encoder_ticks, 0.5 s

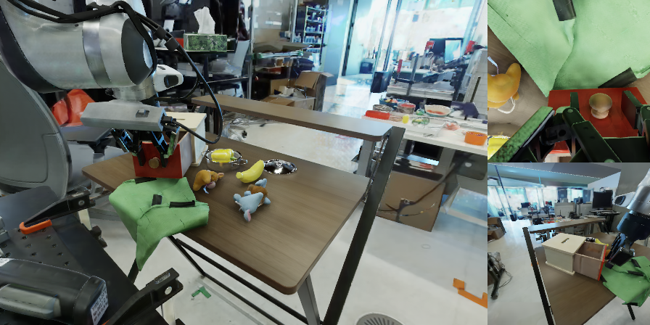R joints -6 33 18 -133 -44 177 11, 512 204 63, 20 17 -97, -65 76 0, 48. Camera 239 -348 323, 66 64 -40, 71 -71 3
1983,2426,2250,537,1543,4066,2176,48

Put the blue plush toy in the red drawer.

1766,2330,2444,493,1656,3945,2089,88
